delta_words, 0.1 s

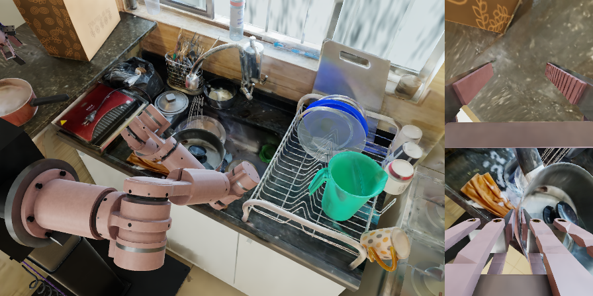R -187 903 659, 8 87 48, 97 -19 18, 9. L -720 753 998, 14 95 27, 35 21 -91, 81. Camera 1162, 0 79 61, 100 0 0

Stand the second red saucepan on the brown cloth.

R left 35 down 5 near 11 ccw 1 tipleft 1 close 9 L right 0 tipaway 0
